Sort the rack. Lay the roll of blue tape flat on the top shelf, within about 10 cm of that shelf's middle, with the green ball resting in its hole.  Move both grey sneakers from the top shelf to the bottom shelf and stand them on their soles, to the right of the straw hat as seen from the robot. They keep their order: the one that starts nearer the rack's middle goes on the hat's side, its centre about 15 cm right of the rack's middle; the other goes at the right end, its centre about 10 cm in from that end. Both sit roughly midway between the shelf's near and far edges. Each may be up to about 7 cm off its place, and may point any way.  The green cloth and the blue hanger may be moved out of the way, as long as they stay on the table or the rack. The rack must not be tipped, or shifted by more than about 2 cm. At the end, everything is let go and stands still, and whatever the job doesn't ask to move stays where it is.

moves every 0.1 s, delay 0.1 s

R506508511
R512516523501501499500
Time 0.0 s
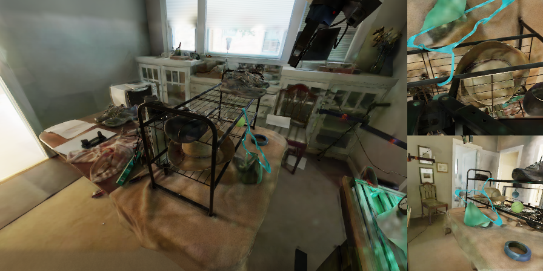C531 R570518383470595500448483416089e681460306

R517522533502501499500
R514519530503501499500
R515520532504501499500
R516520534504501499500
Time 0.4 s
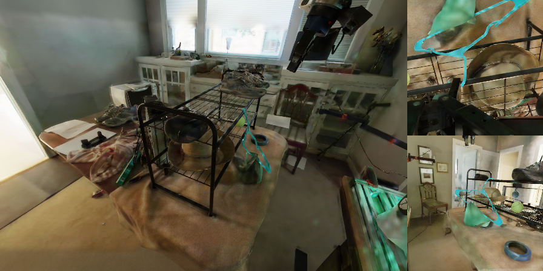C531 R574523390471596500447483417089e680460307

R519523538504501499500
R515518531504500499500
R516519532504500498500
R516520534504500498500
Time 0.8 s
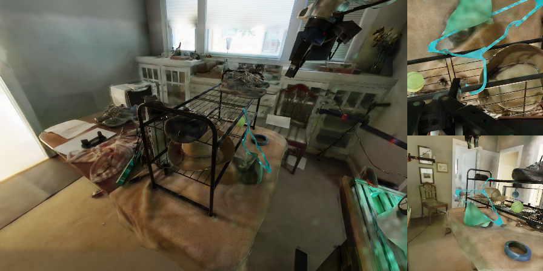C531 R578530399472596502445485418089e678459309

R519523538504501498500
R515518531504500499500
R516519532504500499500
R516520534504500498500
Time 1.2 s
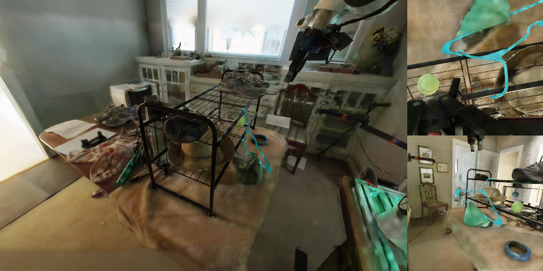C531 R583535407473596504444487418089e675459312

R519523539504501498500
R515518531504500498500
R516519533504500498500
R517519535504500498500
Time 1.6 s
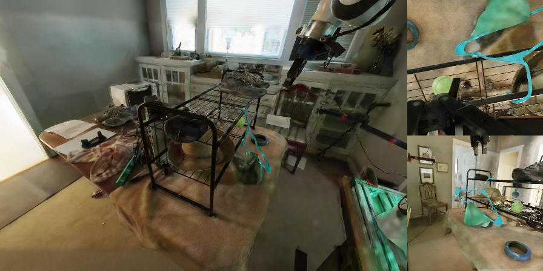C531 R587542416474596506442489419089e672458315

R520522540504501498500
R516517532504500498500
R515517534504500498500
R515517536504500498500
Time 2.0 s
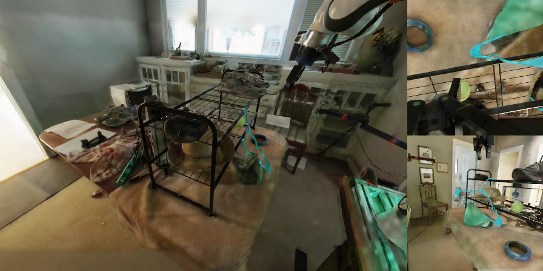C531 R593549425475597508441492420089e668458319

R517520541504501498500
R513514535503500499500
R512517535503500499500
R511519537503500499500
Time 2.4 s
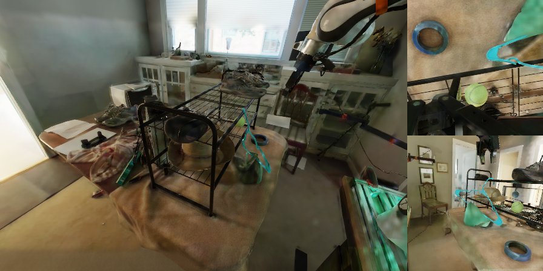C531 R598555433477597511440495420089e664458324

R512522540503501499500
R512528541
R511532541503501499500
R509531538
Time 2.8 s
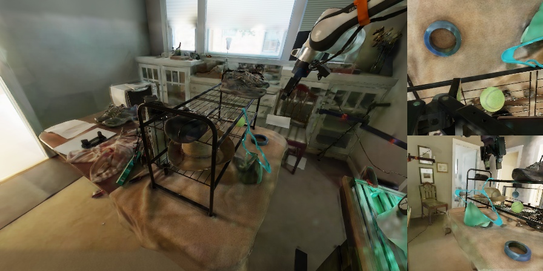C531 R602562441478597512439496421089e659458329

R507534536503500499494
R505537534503500499494
R504535532
R502538529502500499494
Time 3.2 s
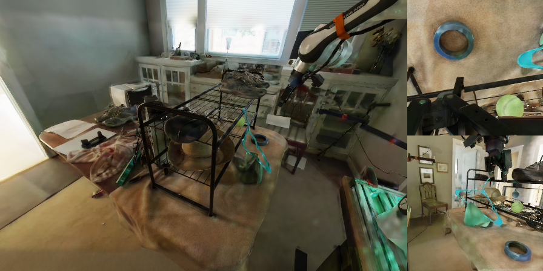C531 R604575449479597514438498421083e650461337

R501540528502500499494
R499540526502500499494
R496542523502500499493
R493544521502500500493
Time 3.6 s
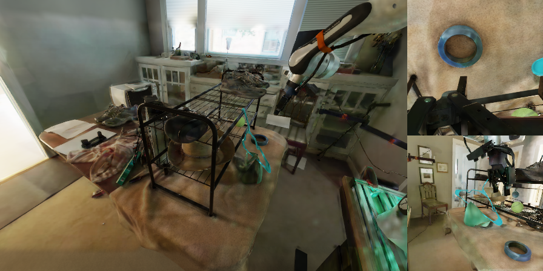C531 R605585453480597514438498422076e642465344

R492545519502499500493
R494532517
R494532516502499500493
R492534516503499501493
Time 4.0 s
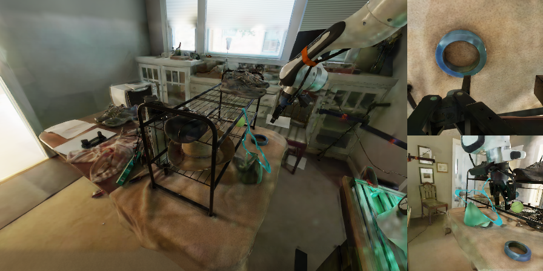C531 R603599455481597514438499422069e635470351

R491537516503500501495
R493531515
R494529515502500500493
R494524514502499501493
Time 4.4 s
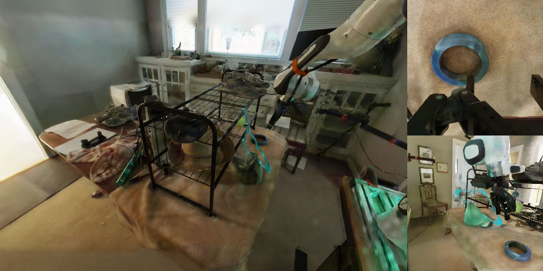C531 R602609456481597514438499422062e631475356

R494520514502499501492
R495517514
R495514513
R495511512
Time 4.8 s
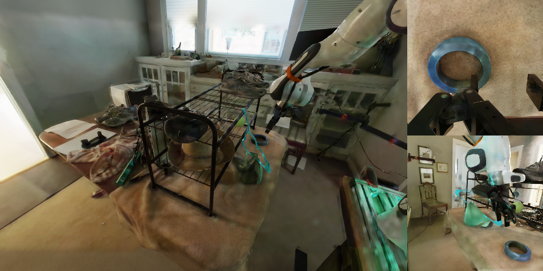C531 R601616457481597514438499422055e628479360

R495510512
R496509511
R496508511
R496508511
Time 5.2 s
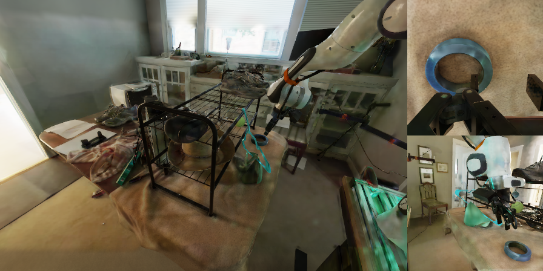C531 R600619457481597514438499422055e627481362

R497505510
R497503510
R497500510
R497499509
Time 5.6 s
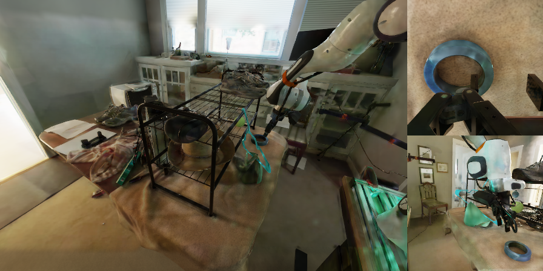C531 R600622458481597514438499422055e626482363

R497498509
R498498509
R498499507
R499500505
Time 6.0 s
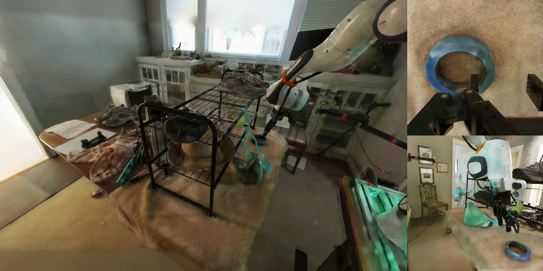C531 R599621459480597515438500422055e626483364

R499500502
R499501501
R500500500
hold
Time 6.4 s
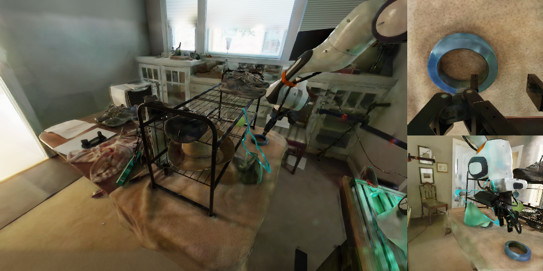C531 R599621460480597516438500421055e626484365

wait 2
R495513504
R489526508
R485536512
R487535512
R489534512
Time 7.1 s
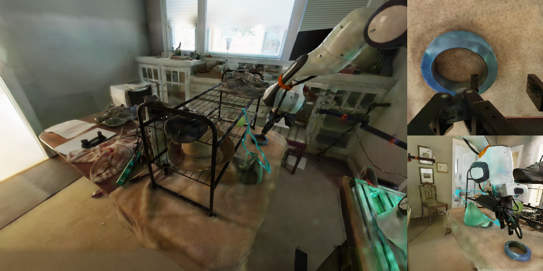C531 R596627461480597515438499421055e625487367

R490529511
R491524511
R492519510
R494516508
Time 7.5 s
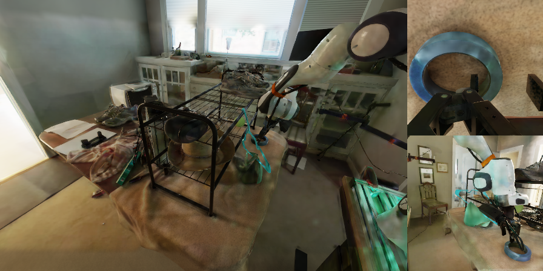C531 R594636463480597515438500421055e622494372

R495513507
R495511506
R496509505
R496509505
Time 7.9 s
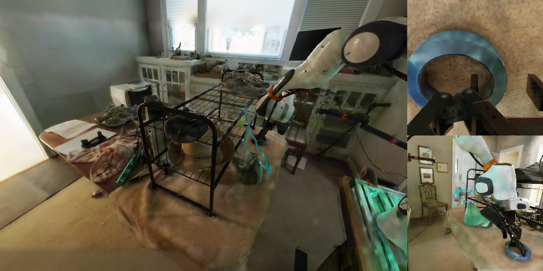C531 R592640465480597515438500422055e621498374

R496509504
R496507503
R497505503
R498502502
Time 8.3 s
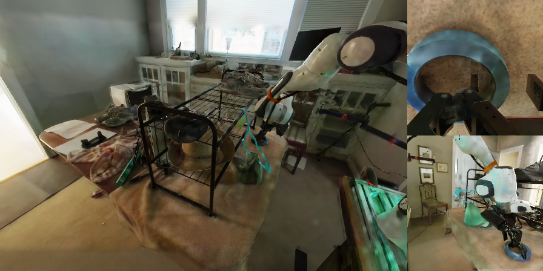C531 R592642465480597515438500422055e620500375

R499500502
hold
hold
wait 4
R500500500500500500460
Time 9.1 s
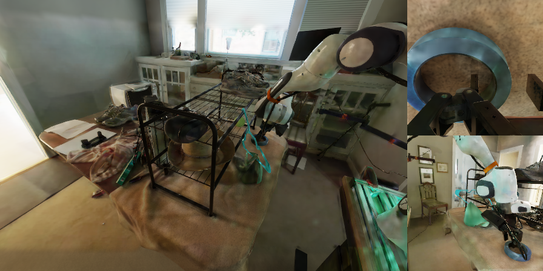C531 R591643466480597516438500421055e620501375

R500500500500500500460
R500500500500500500460
R500500500500500500460
R500500500500500500469
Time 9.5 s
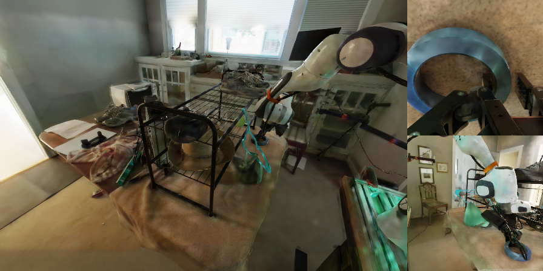C531 R591643466480597516438500421026e620501375

R500500500500500500479
R500501499500500500483
R500501499500500500483
R500501499500500500483
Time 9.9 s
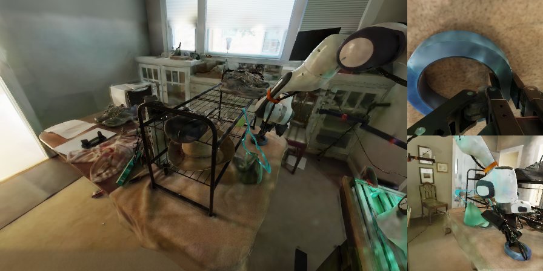C531 R591642466480597516438500421018e621500375

R500500499
R500500499
R500500499
R500500499
R509480493
R519459487
R527439479
R532423471
R524436471
R517436460497499500490
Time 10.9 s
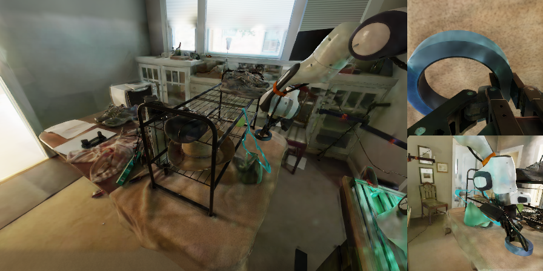C531 R597630466480596519437502422018e624492371

R512437453496499500490
R505434445496499499490
R502449452496500500490
R498447447496501500490
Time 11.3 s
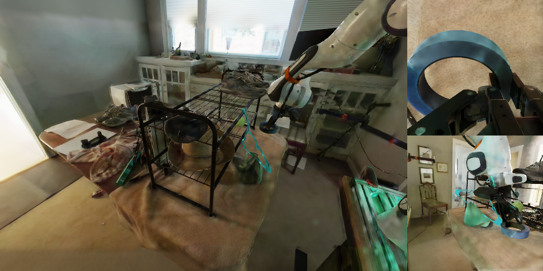C531 R599612458479596519439503421018e630477359

R496445444496501500490
R494438439496502500490
R496451449496502501490
R495449446496502501490
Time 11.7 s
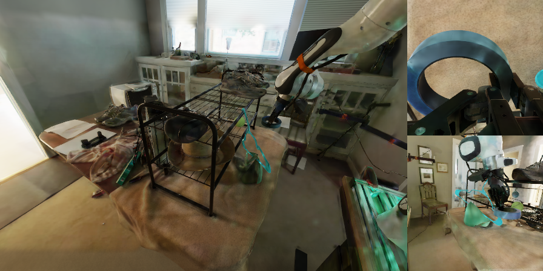C531 R596599449480596519439503421018e635469348

R497447444495502501490
R495441440496502500490
R493435436496502501490
R498451448496502502490
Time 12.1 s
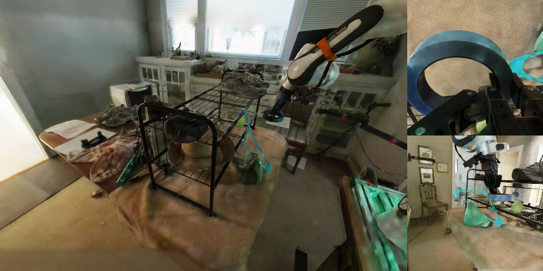C531 R591582436481596518440503420018e648461335

R499452448496502502490
R499452448497502500490
R491450450497502499490
R484448453498502499490
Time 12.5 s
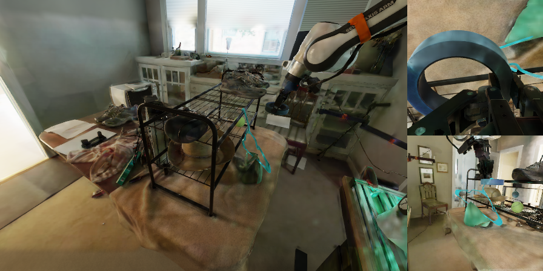C531 R586567425479596517440501420018e660458324

R477454465498503499490
R471460477498503498490
R467471492498503497490
R464480502498503497490
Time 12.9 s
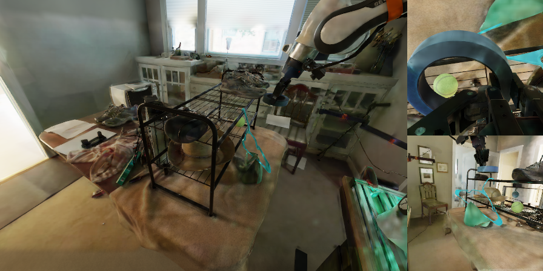C531 R575553416476596517440499420018e664457319

R463488509498503496490
R461494514497504496490
R458497517497504496490
R456498518497504497490
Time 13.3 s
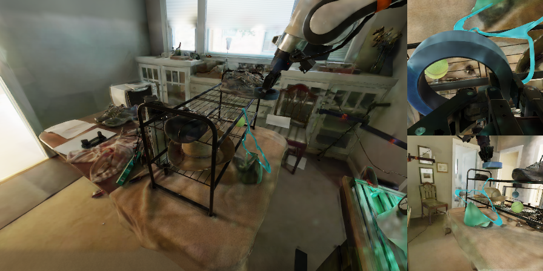C531 R563549419476596518440500420018e658458323

R467500515497503497490
R468501515497503497490
R467501516497504497490
R462501517497504497490
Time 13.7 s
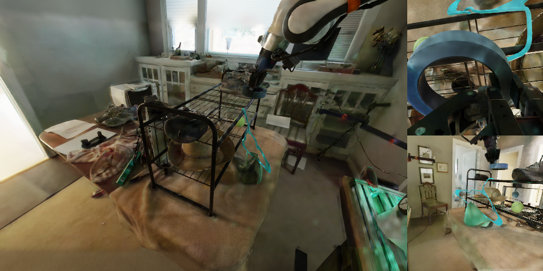C531 R553549423477596518441500420018e649459328

R470501513497504497490
R468503514497503497490
R466505516497503497490
R461505518497503497490
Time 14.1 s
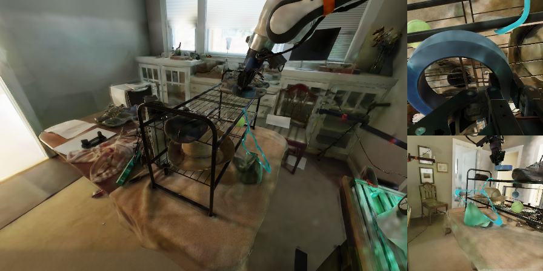C531 R542550427477596517440500420018e640462333

R469505515498503497490
R468507516498503497490
R467509517498504497490
R466509517498504497490
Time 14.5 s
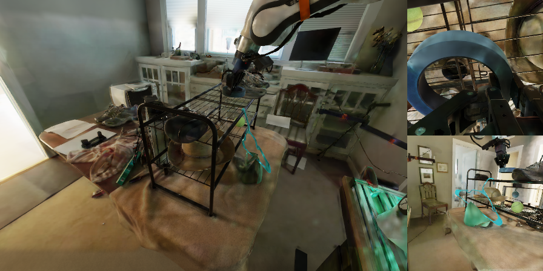C531 R531552431477596517441500419018e631466338

R473507514498504497490
R482512510498504497490
R491515507498504497490
R497516504498503497490
